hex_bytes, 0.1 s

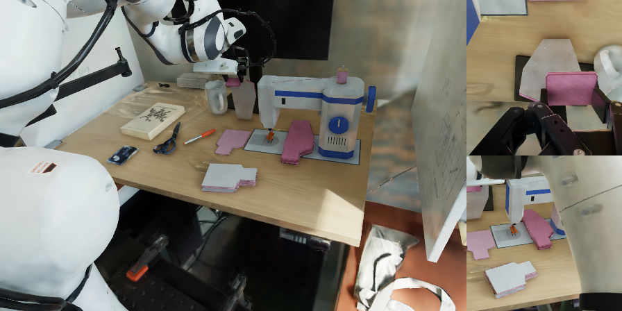R -42 405 982, 18 87 46, -94 1 35, 53. Camera 610, -7 60 80, 99 11 0

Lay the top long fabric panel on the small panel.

8C28018167FD84F8019B5
